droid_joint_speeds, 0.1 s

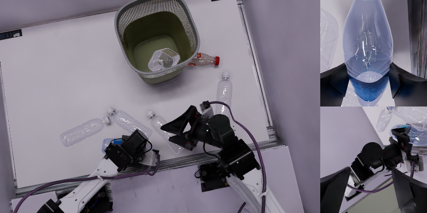R joints 19 51 46 -32 -34 88, 204 -101 252, 44 74 -50, -54 -23 -81, 76. L joints -56 97 59 -48 8 53, 162 74 38, -7 -14 -99, -95 32 2, 66. Camera 226 -78 1030, 9 -1 -100, -20 -98 0

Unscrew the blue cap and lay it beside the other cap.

[0.00, 0.00, 0.00, 0.00, 0.00, 0.00, 0.11, 0.03, -0.16, 0.30, -0.43, 0.03, 0.02, 0.39]
